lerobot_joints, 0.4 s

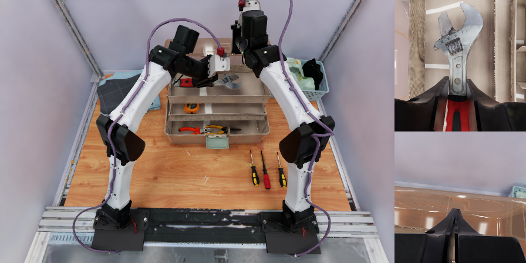R joints 23 119 129 -26 14 4, 569 -110 343, 95 13 -29, 13 -99 0, 0. L joints -30 123 137 -58 32 56, 436 -24 275, 25 -76 -60, -93 -1 -37, 26. Camera -114 12 854, 50 2 -86, 2 -100 -2
{"right_j1.pos": 22.9, "right_j2.pos": 118.9, "right_j3.pos": 128.6, "right_j4.pos": -25.7, "right_j5.pos": 14.4, "right_j6.pos": 4.2, "right_grip.pos": 0, "left_j1.pos": -30.4, "left_j2.pos": 123.4, "left_j3.pos": 137.2, "left_j4.pos": -58.0, "left_j5.pos": 31.7, "left_j6.pos": 56.1, "left_grip.pos": 29}

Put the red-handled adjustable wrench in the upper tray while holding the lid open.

{"right_j1.pos": 23.1, "right_j2.pos": 119.2, "right_j3.pos": 129.2, "right_j4.pos": -27.2, "right_j5.pos": 14.1, "right_j6.pos": 4.1, "right_grip.pos": 0, "left_j1.pos": -30.6, "left_j2.pos": 122.2, "left_j3.pos": 137.4, "left_j4.pos": -52.9, "left_j5.pos": 32.5, "left_j6.pos": 56.5, "left_grip.pos": 12}
